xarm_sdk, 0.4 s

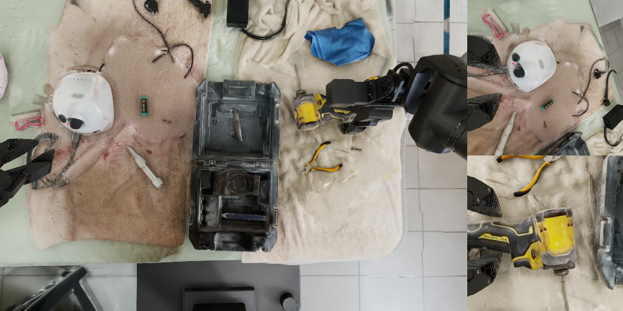R 456 -307 31, 1 15 -99, 100 0 1, 53. L 361 337 178, 49 -28 -82, -48 -88 1, 32. Camera 292 -6 860, 8 -4 -100, -1 -100 4
right.set_servo_cartesian([455.6, -307.4, 31.5, 179.4, -8.6, 90.2])
right.set_gripper_position(485)
left.set_servo_cartesian([360.7, 337.0, 177.5, 179.5, -34.5, -28.5])
left.set_gripper_position(293)

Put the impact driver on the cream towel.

right.set_servo_cartesian([451.4, -308.2, 22.4, 180.0, -8.6, 89.7])
right.set_gripper_position(115)
left.set_servo_cartesian([360.8, 337.0, 177.6, 179.5, -34.4, -28.5])
left.set_gripper_position(295)
